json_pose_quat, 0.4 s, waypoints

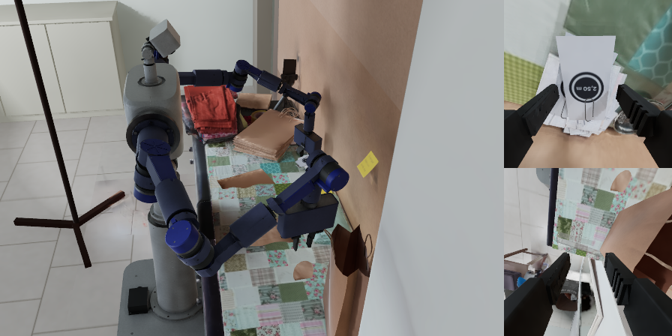R 394 -600 391, -5 6 -100, 97 23 -4, 34. L 640 327 47, 2 11 -99, -45 89 9, 57. Camera 125 -1551 1311, 11 82 -56, 99 -14 0
{"right": {"position": [0.394, -0.600, 0.391], "rotation": [0.040, -0.619, -0.784, -0.009], "gripper": 0.034}, "left": {"position": [0.640, 0.327, 0.047], "rotation": [0.022, -0.231, 0.971, 0.054], "gripper": 0.057}}

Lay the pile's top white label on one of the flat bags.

{"right": {"position": [0.393, -0.600, 0.391], "rotation": [0.041, -0.617, -0.786, -0.010]}, "left": {"position": [0.640, 0.325, 0.043], "rotation": [0.024, -0.230, 0.971, 0.053], "gripper": 0.058}}
